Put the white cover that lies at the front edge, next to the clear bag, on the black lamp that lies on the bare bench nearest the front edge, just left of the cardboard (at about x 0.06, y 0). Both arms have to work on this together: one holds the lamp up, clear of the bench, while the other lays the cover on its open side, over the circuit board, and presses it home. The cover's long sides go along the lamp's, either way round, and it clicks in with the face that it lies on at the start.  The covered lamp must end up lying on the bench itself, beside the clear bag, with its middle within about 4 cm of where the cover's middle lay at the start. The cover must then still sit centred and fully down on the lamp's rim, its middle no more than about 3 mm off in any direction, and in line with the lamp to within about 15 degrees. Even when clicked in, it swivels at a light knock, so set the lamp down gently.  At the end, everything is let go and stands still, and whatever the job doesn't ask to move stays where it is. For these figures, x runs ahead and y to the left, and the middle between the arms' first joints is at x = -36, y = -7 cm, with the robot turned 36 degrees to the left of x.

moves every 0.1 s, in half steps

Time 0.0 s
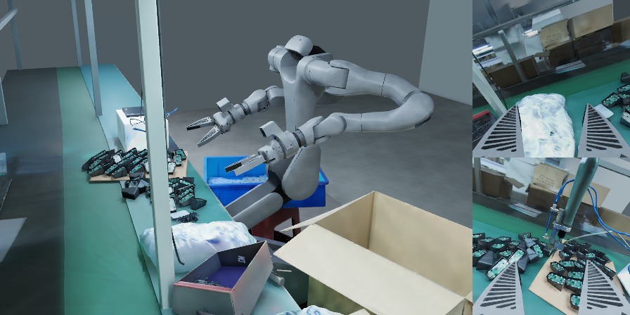C520 R448662749414541470457471585119e610618780 L493650627411533467477531592119e644594625

R499510496502492494460
R497520490503482491460
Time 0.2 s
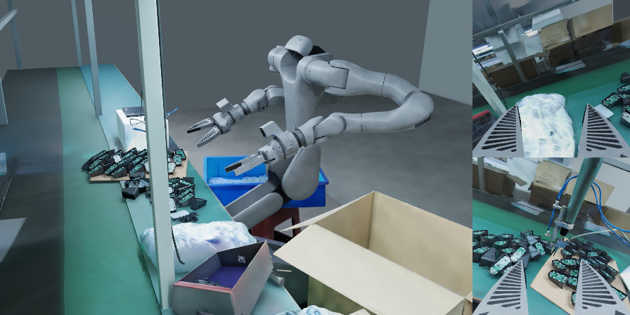C520 R449664749417544467452471583087e608621782 L493650627411533467477531592119e644594625

R491534478506466483460
R491552467509452474478
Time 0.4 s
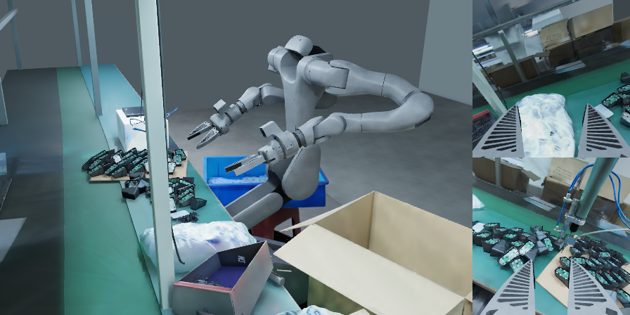C520 R450670746426553457438474574060e599630788 L493650627411533467477531592119e644594625

R484556462510444472489
R479554463510442472500
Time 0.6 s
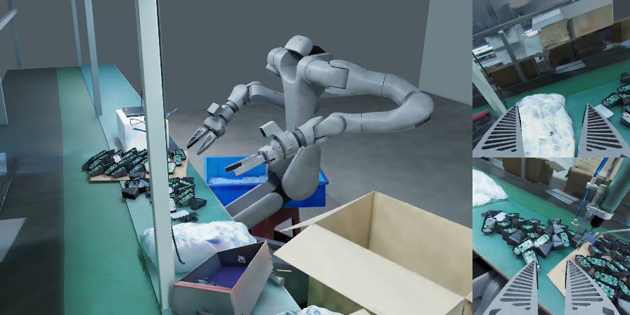C520 R451677742444562445422481559053e582641800 L493650627411533467477531592119e644594625

R476554466512442472500
R476556472514442473500
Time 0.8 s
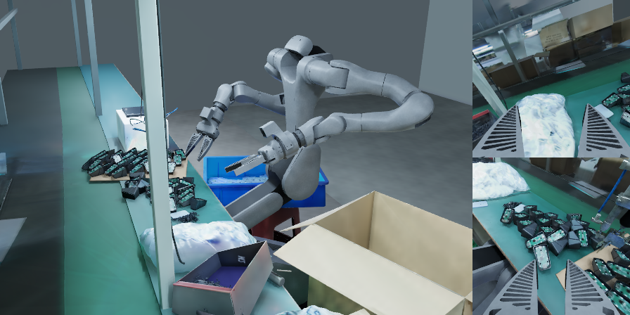C520 R451684738464569438409489540053e562645811 L493650627411533467477531592119e644594625

R475550480513448475500e311472589
R478540479512454479500e330454571
